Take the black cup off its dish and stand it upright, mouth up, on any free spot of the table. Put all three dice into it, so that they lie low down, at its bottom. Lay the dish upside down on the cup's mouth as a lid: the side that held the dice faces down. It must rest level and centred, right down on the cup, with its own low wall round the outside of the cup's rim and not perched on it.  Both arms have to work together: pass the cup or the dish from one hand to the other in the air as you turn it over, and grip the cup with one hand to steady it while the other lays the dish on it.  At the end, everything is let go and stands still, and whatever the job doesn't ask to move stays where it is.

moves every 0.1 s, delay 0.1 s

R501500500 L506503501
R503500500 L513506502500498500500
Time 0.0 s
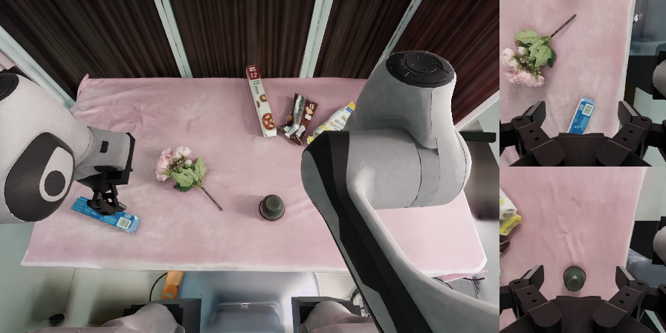C566 R548641304502600499507499400085e553556187 L427642300502600498504498400085e427557183

R506500500 L526513504500496500500
R508500500 L538520505500495500500
R510500500 L542524505500495500500
R513500500 L545527505499494500500
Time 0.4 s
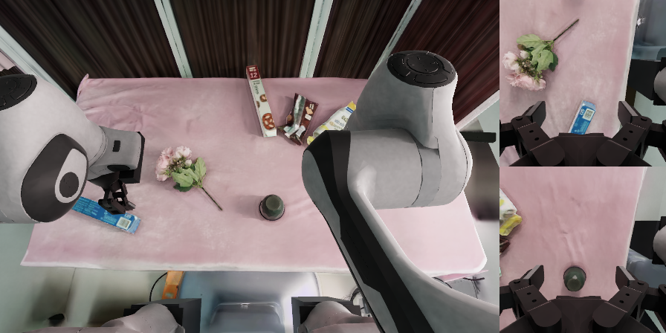C566 R549641304502600499507499400085e553556187 L433644301502600499506499400085e427557184

R516500501 L545528505499493499500
R518500501 L546529506499493499500
R521500501 L546530506500493499500
R523500501 L547530506499493499500
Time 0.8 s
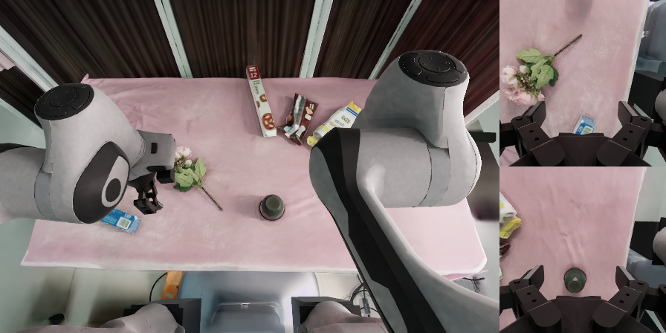C566 R552641304501600499506499400085e553556187 L445650303501600499512499401085e428555189

R523500501 L547530505499493499500
R522500501 L547529505499493499500
R521500501 L548529506499493499500
R520500501 L548528506499493499500
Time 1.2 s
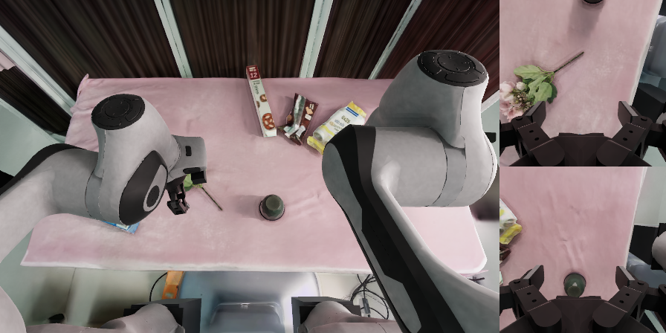C566 R557641304501600499506499400085e552557187 L460658305500600500518500402085e430552197

R518500502 L549527507499492499500
R517500502 L550526508498492499500
R516500502 L550526508498493499500
R514501502 L551527509498493499500
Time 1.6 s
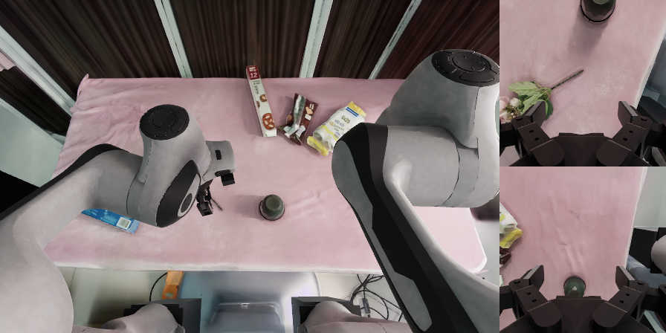C566 R560641304501600499506499400085e552557186 L472664306499600501524501403085e433550205

R512501502 L551528509498493498500
R511501502 L551528509498493499500
R509501502 L550528509498493499500
R508501502 L549528509498493500500
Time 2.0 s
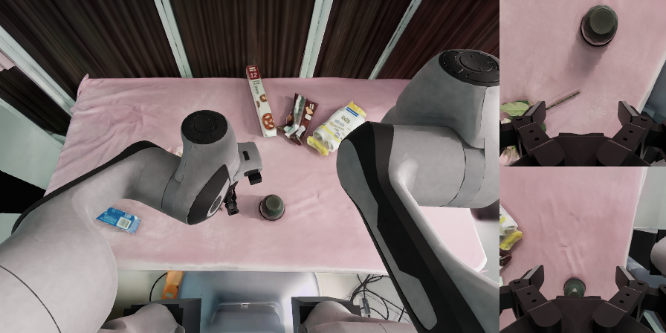C566 R562641304501600499506499400085e552557186 L486671307500600501531501405085e436549216

R508501502 L548528510499493500500
R508502502 L536522508499495500500
R507502502 L533520508498495499500
R504502502 L529518507498496499500
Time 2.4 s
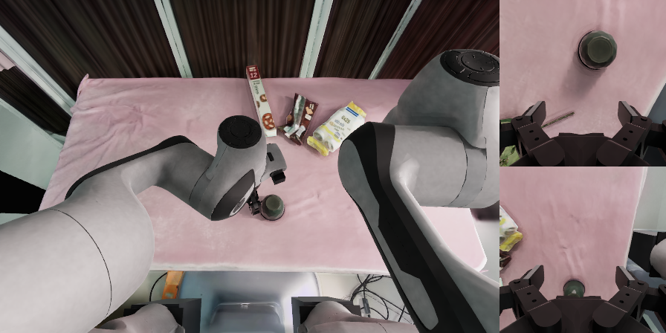C566 R563641304502600499506499400085e552556187 L496676308500600501535501406085e439550227

R502501502 L528517507499496500500
L526516506499496500500
L524515504499497500500
L521514503
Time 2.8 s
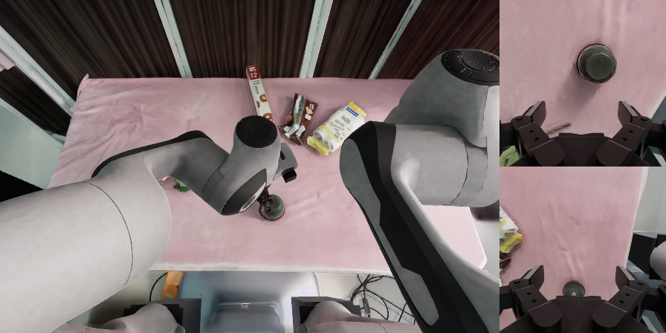C566 R564641305502600499507499400085e552556187 L502679310500600500538500408085e440551234

L518512503
L516511503500498500500
L515510502
L515510502
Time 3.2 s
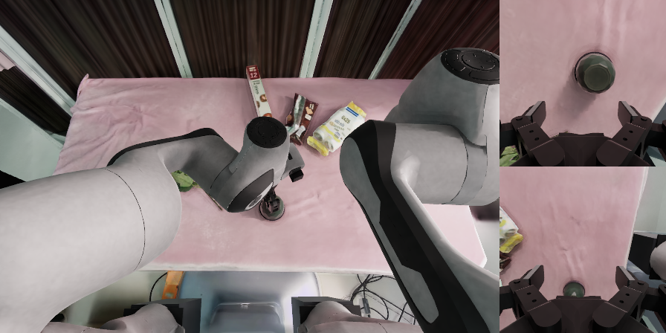C566 R564641305502600499507499400085e552556188 L506681311499600500540500408085e441552239

L514510501500498499500
L512508501
L509507501
L506506501
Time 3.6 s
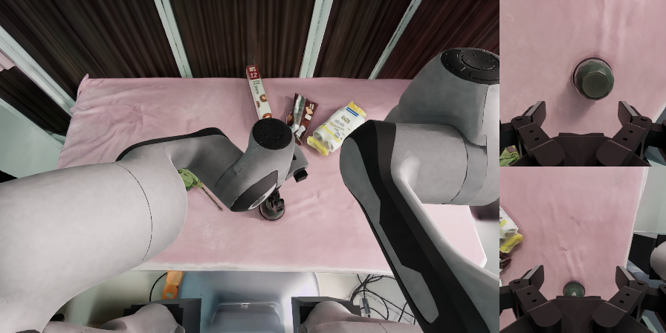C566 R564641305502600499507499400085e552556188 L509682311500600500541500409085e441552241

L505505501
L505505501
L505505500
L504504500
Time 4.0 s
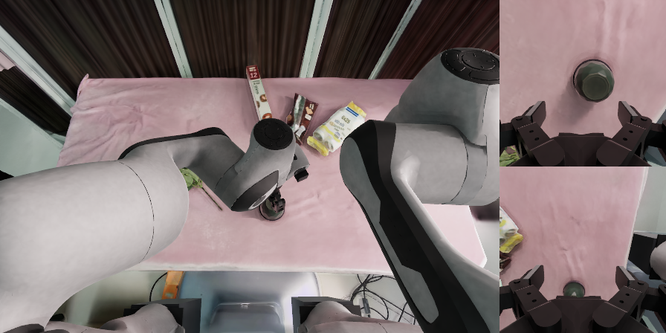C566 R564641305502600499507499400085e552556188 L509683311500600500541500409085e442553242

L502502500
hold
hold
hold
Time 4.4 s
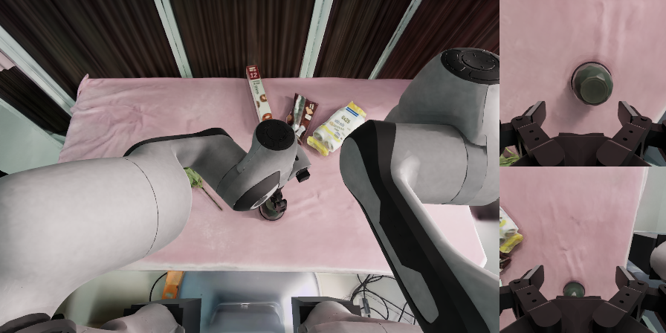C566 R564641305502600499507499400085e552556188 L510684311500600500542500409085e442553243

hold
L502507498
L505514497
L510525493
L514534490
L511541490
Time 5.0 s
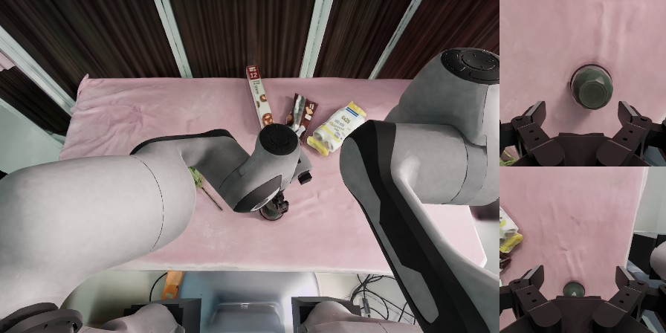C566 R564641305502600499507499400085e552556188 L513688310500600501541501409085e443555247

L507545493
L503543497
L500539500
L500530502
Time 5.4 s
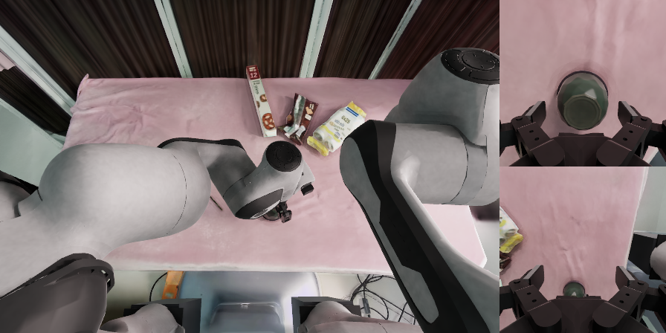C566 R564641305502600499507499400085e552556187 L514699308500600501541501409085e446558255

L500521503
L499511502
L497504500
L497501500
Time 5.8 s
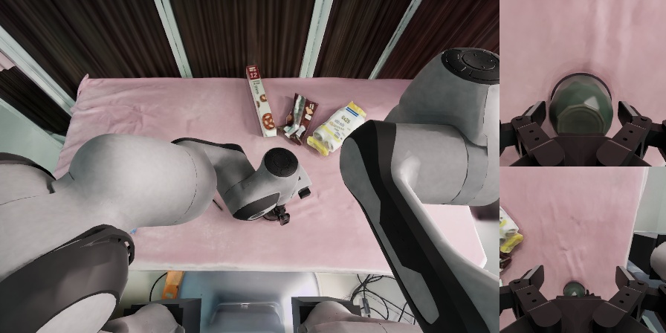C566 R564641305502600499507499400085e552556187 L514706307500600499541499409085e447562260

L497499500
L497499500500500501460
L497500500500500501460
L497500500500500501460
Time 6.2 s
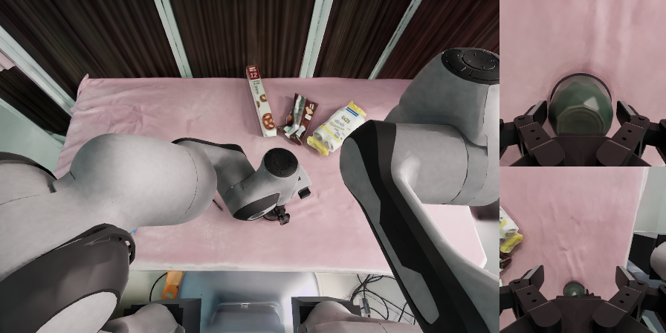C566 R564641305502600499507499400085e552556187 L514706307500600499541499409072e447562260

L497500500500500501460
L497500500500500501460
L497500500500500500460
L497500500500500500460
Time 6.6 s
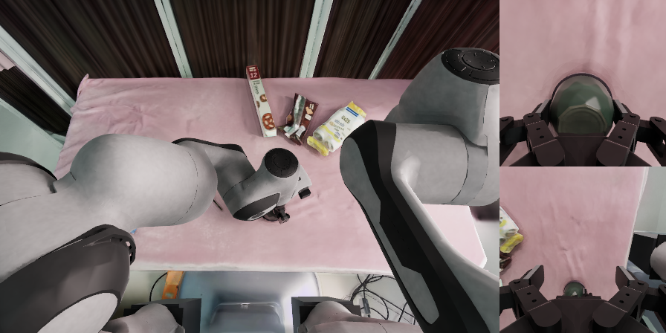C566 R564641305502600499507499400085e552556187 L514706307500600500541500409068e448562260

L497500500
L497500500
L497500500
L497500500
R497502501500500502500 L497495499
R495502502500500505500 L497490498
R489504506499500511500 L496477497
R484506510499501517500 L496465496
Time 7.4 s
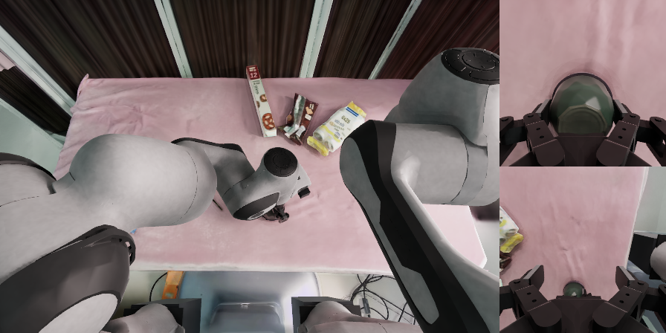C566 R563641305501600499507499400085e553556188 L514706308500600500542500409068e447561259

R480508514499500523500 L495458499502502494490
R479509519498500526500 L495455501503503489490
R478508523499500527500 L492461504505505483490
R479507527499500527500 L490467508507506479490
